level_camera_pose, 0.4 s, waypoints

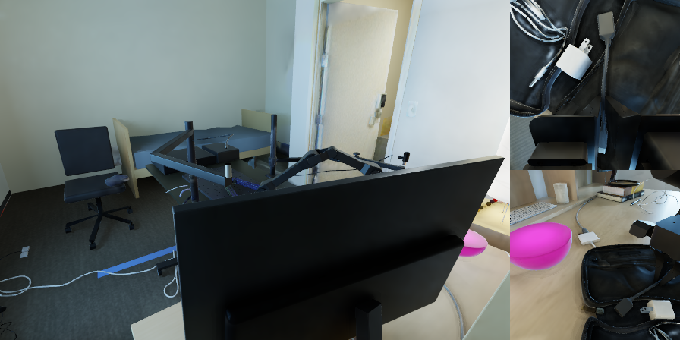R 557 579 982, 31 95 4, 11 0 -99, 3. Camera 603, 0 33 94, 100 0 0
R639645496531595504511500401003

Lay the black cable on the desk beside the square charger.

R634627497531595504511500401000
